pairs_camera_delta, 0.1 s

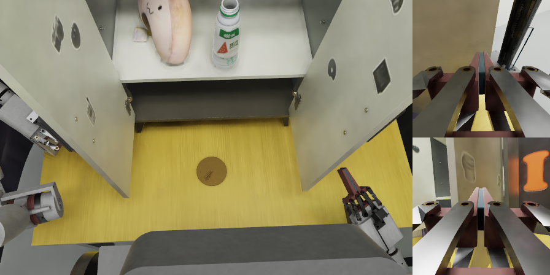R 322 86 799, -50 -87 -1, 84 -49 25, 0. L -282 37 792, 74 61 27, -52 78 -34, 0. Camera 1076, 0 -38 -93

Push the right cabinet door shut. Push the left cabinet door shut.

R: position x=-8 y=-23 z=+9 rotation rx=+0.8 ry=+0.0 rz=-0.1 | L: position x=+11 y=+18 z=-10 rotation rx=-5.1 ry=+3.7 rz=-1.5
